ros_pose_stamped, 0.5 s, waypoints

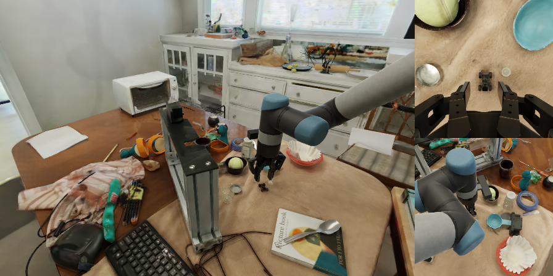R 594 29 59, -1 0 -100, -51 -86 0, 41. Camera 295 576 579, 63 -58 -51, -68 -73 -2
pose: {position: {x: 0.5942, y: 0.0289, z: 0.0589}, orientation: {x: 0.965, y: -0.262, z: -0.004, w: 0.001}}
gripper: {position: 0.0405}

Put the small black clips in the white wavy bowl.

pose: {position: {x: 0.5890, y: 0.0294, z: 0.0217}, orientation: {x: 0.963, y: -0.270, z: -0.001, w: 0.001}}
gripper: {position: 0.0402}
